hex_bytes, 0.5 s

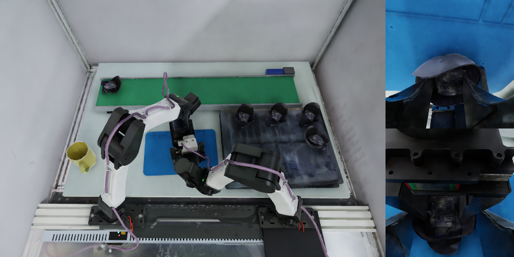R -45 919 443, -19 24 95, 98 -2 20, 76. L -50 914 444, 4 100 -1, 99 -4 16, 39. Camera 950, -2 86 50, 100 2 0

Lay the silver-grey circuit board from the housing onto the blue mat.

8008008008008008004408EA6D756D86C91B829AB5
